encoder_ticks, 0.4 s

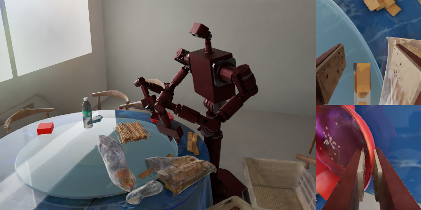R joints 130 -68 -86 -85 50 128 -16, 294 -329 44, -22 43 -87, 40 -78 -49, 6. L joints 18 78 -51 -68 -75 122 102, 385 308 135, -42 -27 -86, -53 85 -1, 43. Camera 952 1622 871, -31 -89 -34, -94 33 0
3528,1273,1071,1083,2615,3503,1864,6,2256,2935,1464,1277,1199,3438,3204,43

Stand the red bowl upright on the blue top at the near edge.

3527,1274,1070,1084,2615,3501,1863,28,2256,2935,1464,1277,1199,3438,3204,44
